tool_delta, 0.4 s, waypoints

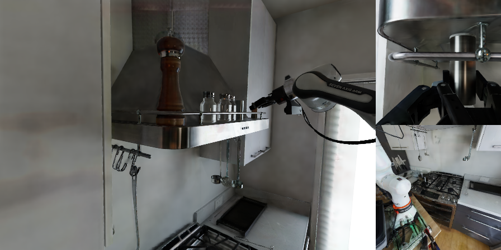R 328 -18 911, -62 40 67, -73 1 -69, 32. Camera 837, 0 8 100, 100 -2 0

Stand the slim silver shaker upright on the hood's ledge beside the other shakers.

R500499500500500501526
